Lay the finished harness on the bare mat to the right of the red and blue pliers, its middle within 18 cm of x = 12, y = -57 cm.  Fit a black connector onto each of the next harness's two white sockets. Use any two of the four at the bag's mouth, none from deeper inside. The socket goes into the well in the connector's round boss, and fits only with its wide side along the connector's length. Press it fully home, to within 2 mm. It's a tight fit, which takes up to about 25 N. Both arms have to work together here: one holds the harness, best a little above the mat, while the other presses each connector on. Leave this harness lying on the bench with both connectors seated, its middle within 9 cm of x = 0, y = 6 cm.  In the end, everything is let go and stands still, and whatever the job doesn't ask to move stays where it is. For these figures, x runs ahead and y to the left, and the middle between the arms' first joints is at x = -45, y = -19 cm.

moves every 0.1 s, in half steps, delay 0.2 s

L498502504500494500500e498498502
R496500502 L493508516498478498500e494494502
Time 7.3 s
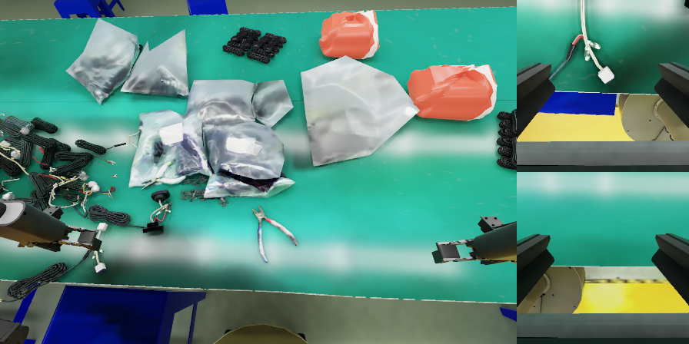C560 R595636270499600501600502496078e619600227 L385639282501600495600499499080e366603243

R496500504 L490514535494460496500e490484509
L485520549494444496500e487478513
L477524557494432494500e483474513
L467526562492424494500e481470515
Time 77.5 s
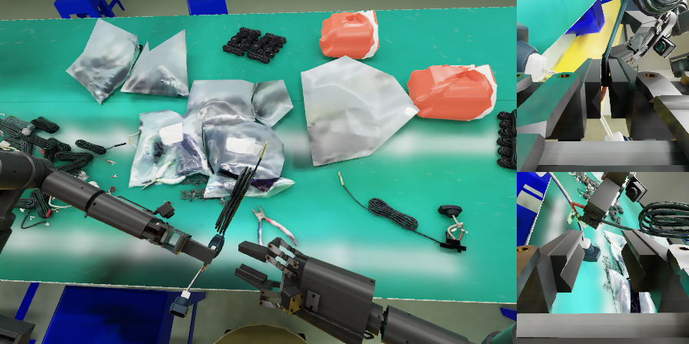C560 R485610270414528543518439577033e628564237 L470612270588529462519405474006e367605241

R682500670507542490500e565460450
R580496566504516496500e529482476
R512498507
hold
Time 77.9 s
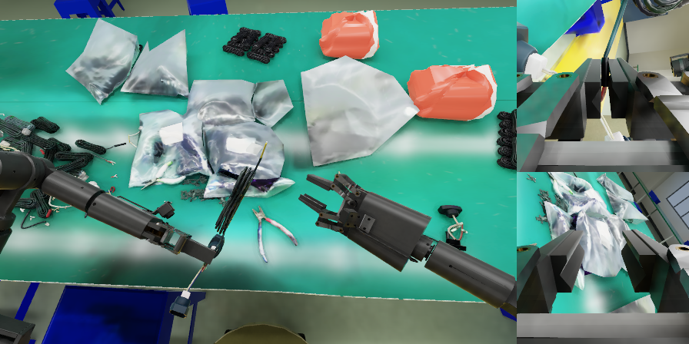C560 R518612305432531566533433566033e639557229 L470612270588529462519405474006e367605241

hold
hold
L498510498504502504495e496496502
L488536495513508517495e491482513
L472566494524514535495e485464527
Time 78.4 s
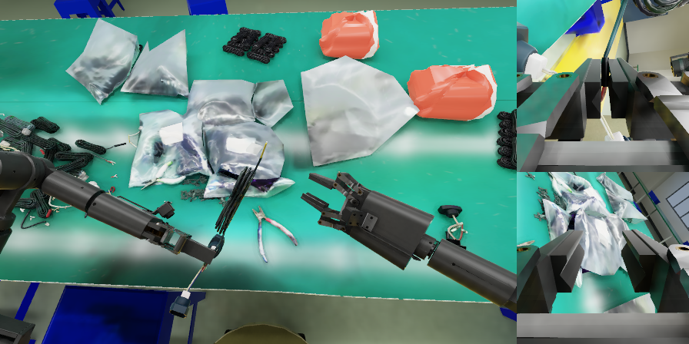C560 R519612305432531566533432566033e640557229 L469612270588529462520406474006e367604242

L448588503537520550495e480446537
L417600521543524560495e476432543
L388596540548524565495e474424541
L365580560550522567495e474420537
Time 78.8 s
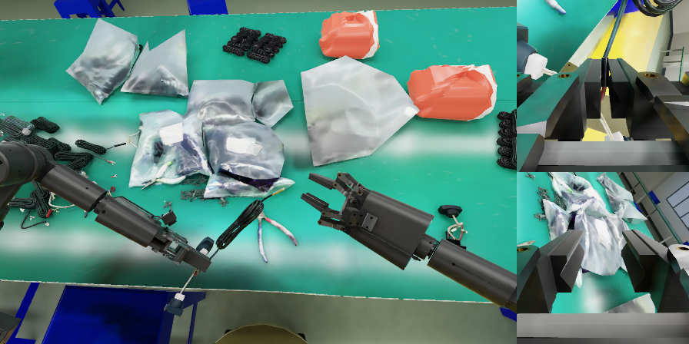C560 R519612305432531566533432566033e640557229 L461628270570561462541423452006e363596247

L354558574550522565495e476420531
L356532580543520560495e479426525
L370510575537516550495e483436517
L401494562528512537495e485450511
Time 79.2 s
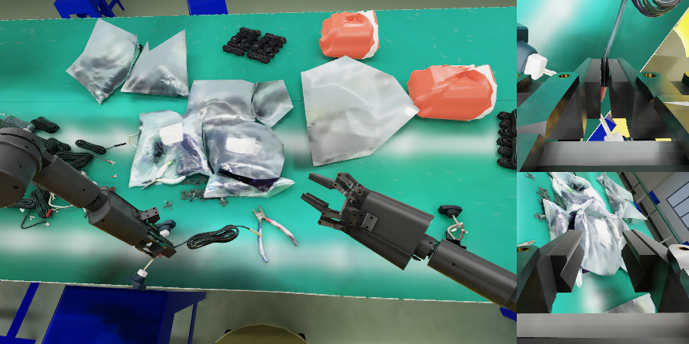C560 R519612305432531566533432566033e640557229 L432645283525595483557471423006e358580255

L440492535517508523495e492470506
L479496513506502508495e496490502
L496500502
hold
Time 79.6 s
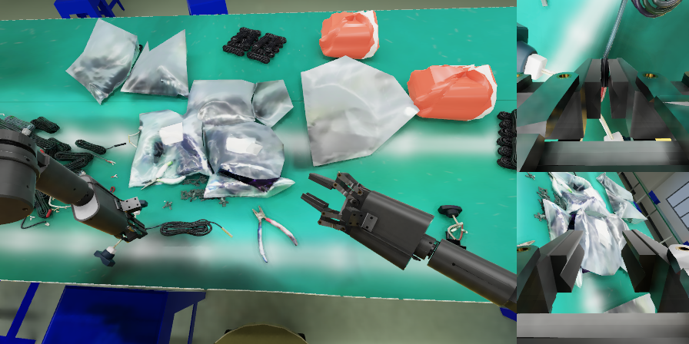C560 R519612305432531566533432566033e640557229 L415645293501600499554499416006e356571257

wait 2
L500512500
L500524500
L500528500e512546491
L500528500e517556487
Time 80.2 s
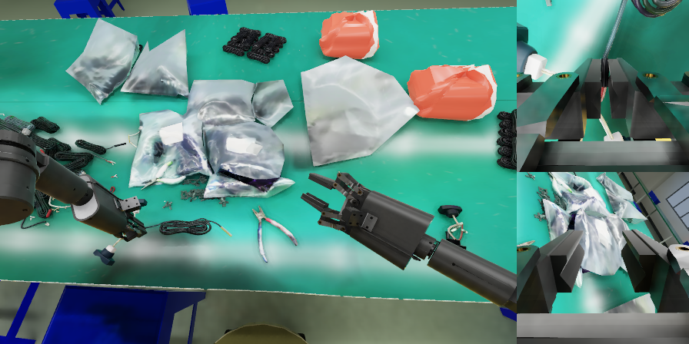C560 R519612305432531566533432566033e640557229 L414646294501600500554500416006e356572257

L500530498
L500528500
L500528500e515542487
L500518500e519546487
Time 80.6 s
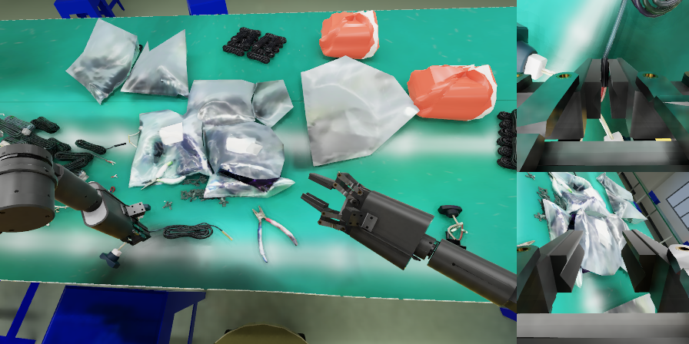C560 R519612305432531566533432566033e640557229 L414653293500600499554499416006e358580254

L502520496
L500526498
L500516500500500500519
L500504500500500500519e508514496
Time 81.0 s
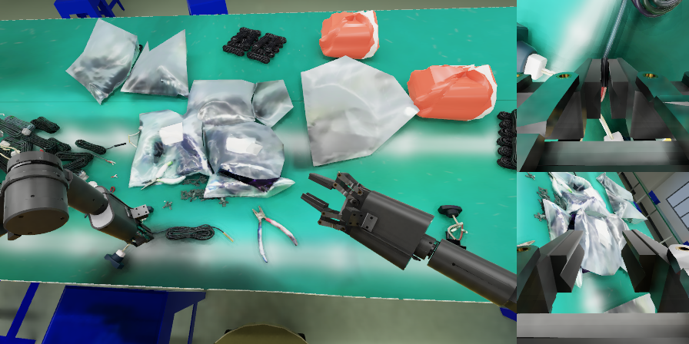C560 R519612305432531566533432566033e640557229 L414657294500600500554499416006e360586252

L500500500500500500516e508512496
hold
hold
hold
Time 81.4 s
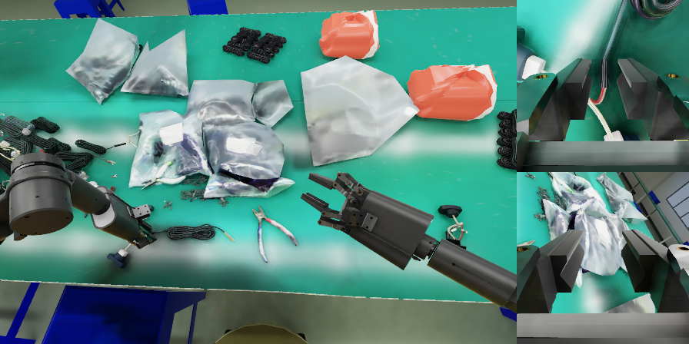C560 R519612305432531566533432566033e640557229 L414658294501600500554500416023e361588252

hold
L500470500
L500440500
L500416500
L500400500
L500440502e513480513
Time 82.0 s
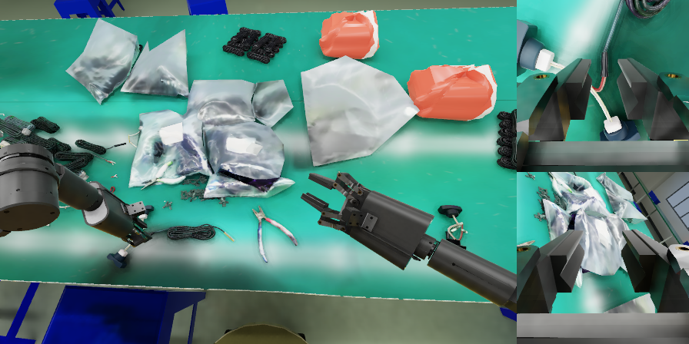C560 R519612305432531566533432566033e640557229 L414650294500600500554500416023e361585253

L502486502e510502503
hold
hold
hold
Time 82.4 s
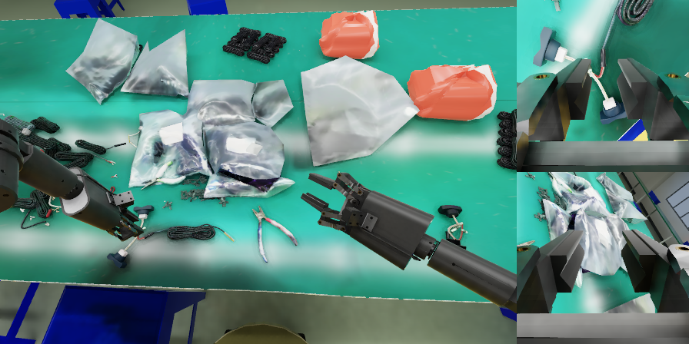C560 R519612305432531566533432566033e640557229 L414639294501600500554500416023e362580256

hold
hold
hold
hold
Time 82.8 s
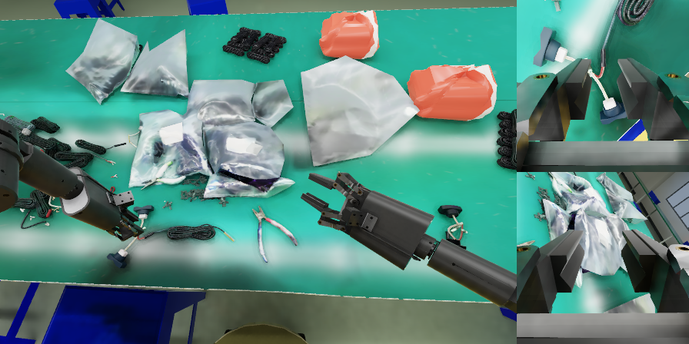C560 R519612305432531566533432566033e640557229 L414639294501600500554500416023e362580256

hold
hold
hold
hold
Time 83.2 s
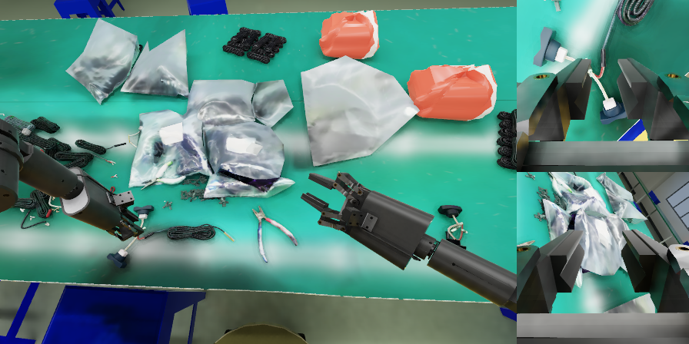C560 R519612305432531566533432566033e640557229 L414639294501600500554500416023e362580256

hold
hold
hold
hold
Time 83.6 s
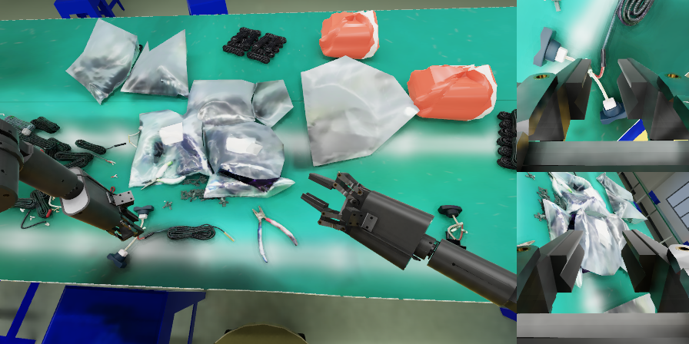C560 R519612305432531566533432566033e640557229 L414639294501600500554500416023e362580256

done
